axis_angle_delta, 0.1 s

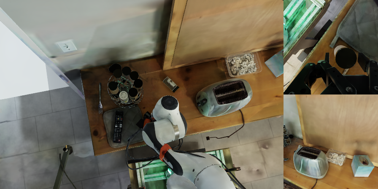R 246 139 96, -17 18 -97, 76 65 -1, 62. Camera 121 218 1448, 22 -3 -97, -13 -99 0

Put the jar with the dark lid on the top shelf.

position: 0.5 0.2 -0.5; rotation: 0.06 -0.99 -0.11 0.8; gripper: 6.2
